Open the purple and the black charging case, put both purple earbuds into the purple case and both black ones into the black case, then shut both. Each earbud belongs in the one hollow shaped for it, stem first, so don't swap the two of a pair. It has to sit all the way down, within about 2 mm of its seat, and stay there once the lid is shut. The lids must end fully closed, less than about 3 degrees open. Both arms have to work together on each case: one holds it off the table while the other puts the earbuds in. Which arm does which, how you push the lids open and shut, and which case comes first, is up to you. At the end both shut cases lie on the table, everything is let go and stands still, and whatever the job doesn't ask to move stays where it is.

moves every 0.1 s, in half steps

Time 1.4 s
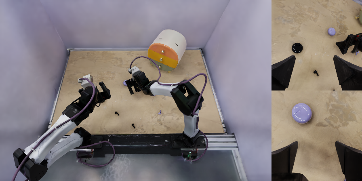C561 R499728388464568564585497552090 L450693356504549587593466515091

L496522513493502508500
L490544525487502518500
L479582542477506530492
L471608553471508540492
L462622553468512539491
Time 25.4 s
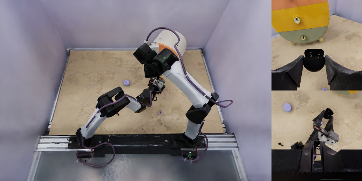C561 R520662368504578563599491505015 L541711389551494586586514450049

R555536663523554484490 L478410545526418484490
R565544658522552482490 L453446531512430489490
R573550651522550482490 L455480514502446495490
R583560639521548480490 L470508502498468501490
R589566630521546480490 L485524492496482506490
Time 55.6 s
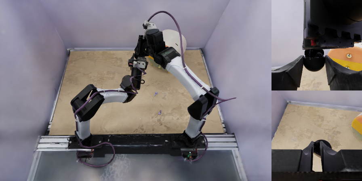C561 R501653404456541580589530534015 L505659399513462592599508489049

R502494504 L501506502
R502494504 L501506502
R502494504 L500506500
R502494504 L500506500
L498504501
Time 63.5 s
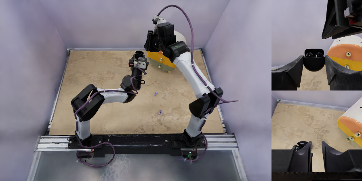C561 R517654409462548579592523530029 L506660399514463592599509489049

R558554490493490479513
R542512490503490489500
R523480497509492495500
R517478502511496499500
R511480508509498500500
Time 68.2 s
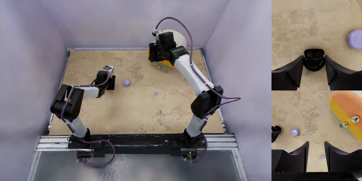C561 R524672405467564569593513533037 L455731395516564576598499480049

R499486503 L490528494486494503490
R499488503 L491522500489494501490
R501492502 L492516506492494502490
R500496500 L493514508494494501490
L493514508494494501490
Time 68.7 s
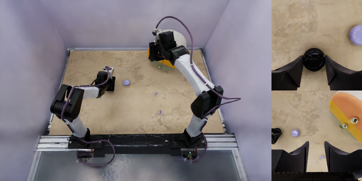C561 R524671406466563570593513534037 L454733393516567572598499480049

L494512510496494500490
L494510510496494502490
L493510508
L496506505
L496502502
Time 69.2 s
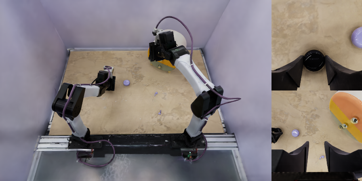C561 R524671406466563570593513534037 L454735394515569571598498481049

L496498502
L496498502
hold
hold
hold
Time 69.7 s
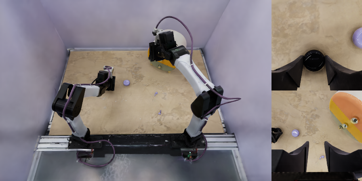C561 R524671406466563570593513534037 L454735394514569571598499482049

hold
hold
L500498500502502499517
L500498500502502499517
L500498500500502500516
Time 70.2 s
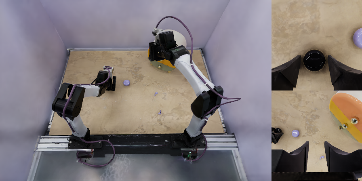C561 R524670406466563570593513534037 L454735394513569571598499482064

hold
hold
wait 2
R503528492491506500500 L503490501
R506554486482512500500 L503484501
R511596469467522497500 L502470504
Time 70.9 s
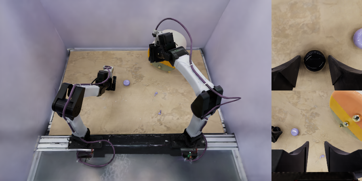C561 R525675405467566568594514532037 L454734394513569571598499483065

R516626458453532497500 L501458502
R524648442445540494500 L502448499
R530664431439544491500 L501442497
R539674419436548486500 L500444496
R543674413436550481500 L498450492
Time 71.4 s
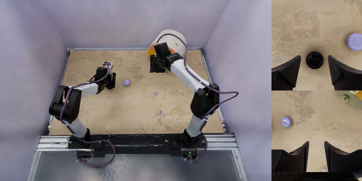C561 R528696395481582554598517509037 L454726396514568572598499483065

R550674405436552477500 L498460488
R554670400439552473500 L497464486
R548654414451544476500 L498474488
R541638432461536477500 L499478489
R529608456474524484500 L500484491
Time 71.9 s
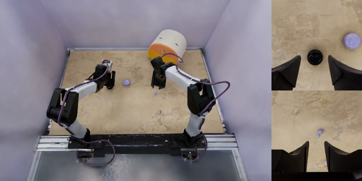C561 R535721380500595531598506483037 L454721395513569571598499483065

R518584477485516488500 L501488493
R511556490491512491500 L500486496
R508540494494508492500 L501486497
R510532493491508491500 L502486499
R511532487490506489500 L502484499
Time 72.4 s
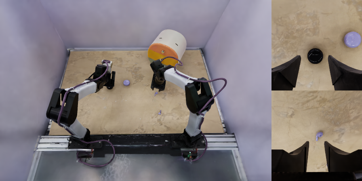C561 R535725380501595531598506480037 L453721394513570571598499483065

R512532485488506490500 L502486499
R512534485488506490500 L502490499
R511530486488504490500
R509520486492504493500
R508506489495502496500 L502504499
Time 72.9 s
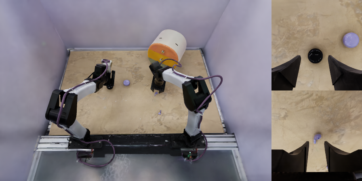C561 R536730379505596527597501478037 L453719394513569572598499482065

R505496493
R504496495
R503496496
R501496497
R500496500
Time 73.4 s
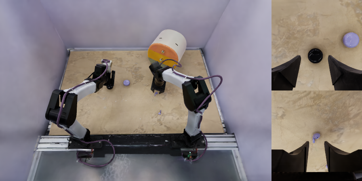C561 R537730378506596526597500477037 L453719394513569571598499482065

R500496500
R500496500
R500496500
R498494501
R499494503
R499494503
R499494503
R499494503
R499494503
R499494503
R499494503
R499496503
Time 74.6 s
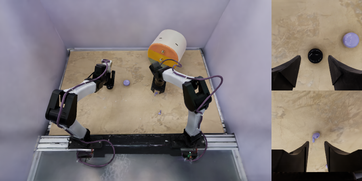C561 R537730378506596526597500477037 L453719394513569572598499482065

hold
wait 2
R499508503
R498518505498502501500
R499526507498504501496
R497536508
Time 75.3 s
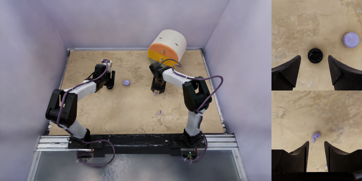C561 R537730378506596526597500477037 L453719394513569571598499482065

R497538508
R499542507497506499500
R502540504497506499500
R503538501495506498500
R504536500495504498500
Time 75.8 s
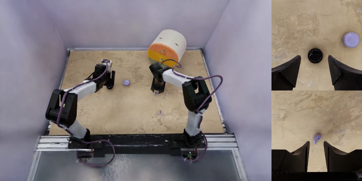C561 R537731379505596528597502476034 L453719394513569571598499482065

R503534501495504498500
R503534501495504498500
R503534501495504498500
R503530501495504498500
R502520499
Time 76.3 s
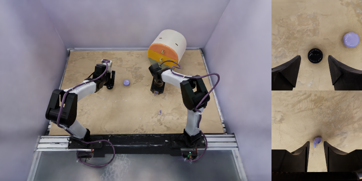C561 R536735379506596526597500475034 L453719394513569571598499482065

R500506500
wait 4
R503500501
R504504503
R504506503
R504508503
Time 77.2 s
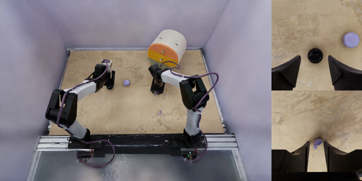C561 R536735379506596526597501475034 L453719394513569571598499482065

R504510503
R504512500
R504512500
R504512500
R504510500
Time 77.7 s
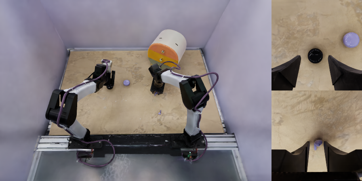C561 R536736380506596527597501475034 L453719394513569571598499482065

R500500500
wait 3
R500500500500500500466
R500498500500500500466
R500498500500500500479
R500498500500500500483
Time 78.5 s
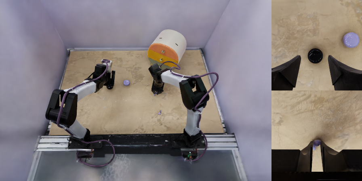C561 R536736379506596526597501475018 L453719394513569571598499482065

R500500500500500500483
R500500500500500500483
R500470500
R499442498500498500490
R488432486496466500490
R478430471493436499490
R471444457490408498490
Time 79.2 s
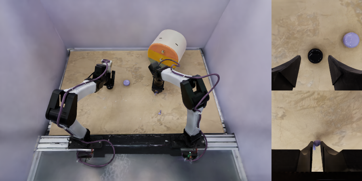C561 R536732378505597523599498486018 L453719394513569571598499482065

R464452449491392500490
R455460451495380503490
R455464456496376506490
R457466459500376509490
R458468458500376509490
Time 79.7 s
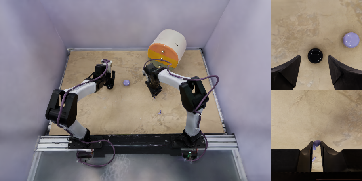C561 R530730371493599515588499548018 L453719394513569571598499482065

R457470459504374512490
R456474458504374512490
R453476457506374515490
R449476459506374517490
R455496465506392517490
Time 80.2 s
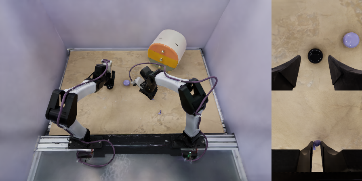C561 R523729365482598506538502592018 L453719394513569571598499482065

R458516470506410517490
R470526477506440515490
R474528489506460515490
R473514496506476515490
R474506498505482513490
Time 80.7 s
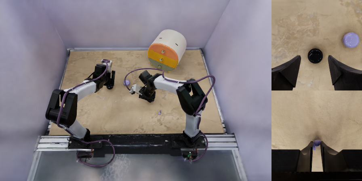C561 R522734362478598501512502599018 L453719394513569571598499482065

R476500497502486512490
R480500492500488509490
R481500489500490509490
R483500489499490507490
R486500489499492507490
